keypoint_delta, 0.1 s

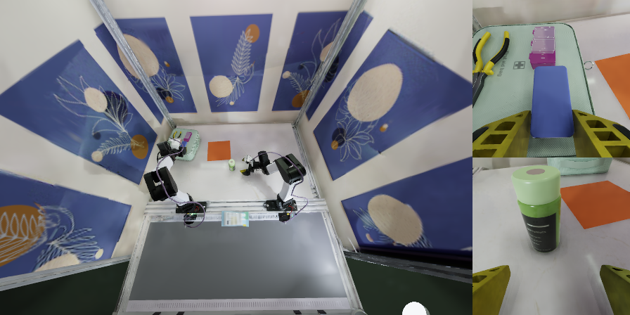R 28 902 455, -90 39 18, 20 2 98, 89. L -424 815 566, 13 58 81, 99 2 -17, 36. Camera 942, -2 86 50, 100 2 0

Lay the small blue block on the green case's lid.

R499510495497486487489483497 L487503507469497506539500494
